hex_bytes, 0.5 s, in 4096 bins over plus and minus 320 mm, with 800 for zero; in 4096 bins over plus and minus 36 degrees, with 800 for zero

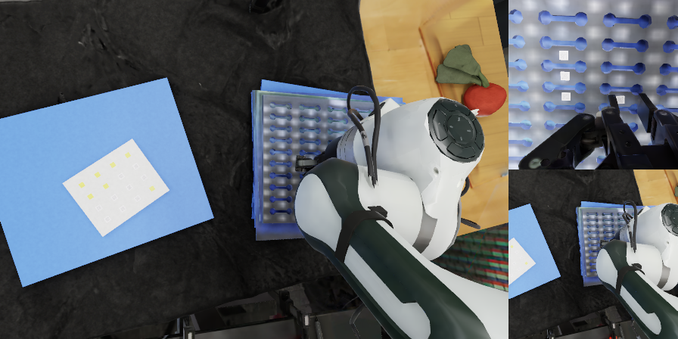R 289 654 59, -1 100 -1, -100 -1 -6, 21. Camera 720, 26 96 8, 97 -26 0

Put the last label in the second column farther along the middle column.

7FC7FF7FE800800800BE3
